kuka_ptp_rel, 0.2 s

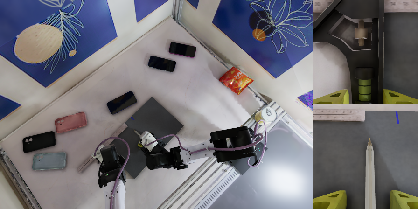R joints 59 117 55 16 42 35, 329 21 28, 84 10 -54, 12 -99 -1, 33. L joints -22 100 56 -27 -10 -25, 347 192 30, 36 3 -93, 9 -100 0, 26. Camera 195 58 999, 22 -20 -96, -66 -75 0

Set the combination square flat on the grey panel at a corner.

R: PTP_REL {A1 0.09, A2 0.02, A3 0.04, A4 -0.08, A5 0.06, A6 0.09}
R: GRIP(32.6)
L: PTP_REL {A1 0.00, A2 0.03, A3 0.10, A4 -0.14, A5 0.00, A6 0.00}
L: GRIP(0.0)
